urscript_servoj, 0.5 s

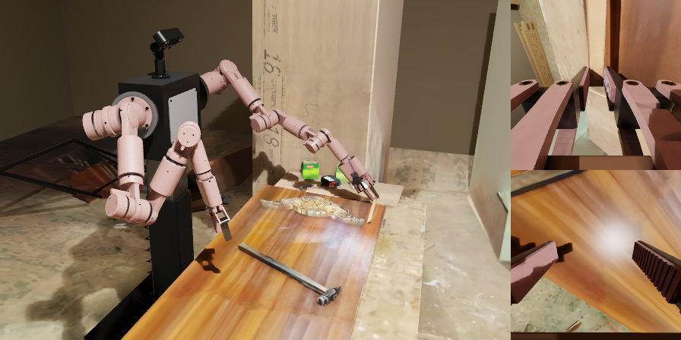R joints -73 54 121 -129 56 136 -17, 386 -438 186, 29 1 -96, 64 -74 19, 81. L joints -142 -102 104 -30 19 50 47, 732 310 66, 63 10 -77, -78 6 -62, 17. Camera 930 -1680 888, -32 88 -34, 94 34 0
servoj([-1.2732, 0.9456, 2.1125, -2.2561, 0.9817, 2.3701, -0.2947]) # right
rq_move(0) # right
servoj([-2.4701, -1.7720, 1.8141, -0.5157, 0.3396, 0.8645, 0.8226]) # left
rq_move(201) # left

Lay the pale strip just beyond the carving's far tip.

servoj([-2.4759, -1.7745, 1.8168, -0.4966, 0.3393, 0.8593, 0.8133]) # left
rq_move(255) # left
